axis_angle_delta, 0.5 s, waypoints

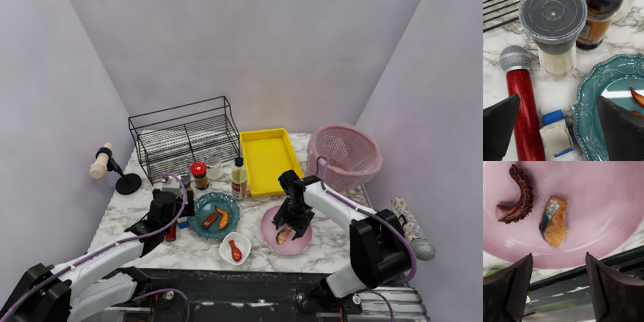R 206 -183 63, -2 -1 -100, -57 -82 2, 61. L 302 219 99, 90 -2 -44, -2 -100 0, 87. Camera -104 -24 846, 63 1 -78, 2 -100 0

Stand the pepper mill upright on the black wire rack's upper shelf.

right position: 0.6 0.4 -3.7; rotation: -0.05 -0.37 0.93 1.1; gripper: 6.1
left position: 4.5 -0.2 -1.7; rotation: -0.03 -1.00 0.04 3.9
